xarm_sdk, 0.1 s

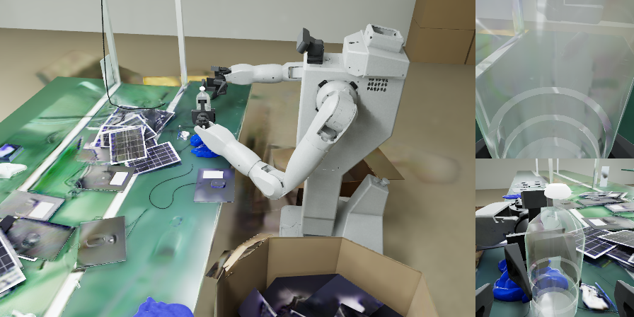R 593 -289 184, 18 98 -3, 98 -18 0, 89. L 610 -200 113, 18 -97 -16, -98 -19 1, 68. Camera 178 1639 1114, 12 -82 -56, -99 -14 0
right.set_servo_cartesian([593.4, -289.5, 184.4, -176.7, -88.2, 76.5])
right.set_gripper_position(840)
left.set_servo_cartesian([609.8, -199.5, 113.4, 174.6, -80.9, -74.0])
left.set_gripper_position(642)

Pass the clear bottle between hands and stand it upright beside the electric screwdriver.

right.set_servo_cartesian([592.7, -288.6, 184.7, -159.9, -87.8, 60.4])
right.set_gripper_position(850)
left.set_servo_cartesian([608.4, -201.0, 121.9, 176.9, -81.9, -76.7])
left.set_gripper_position(263)
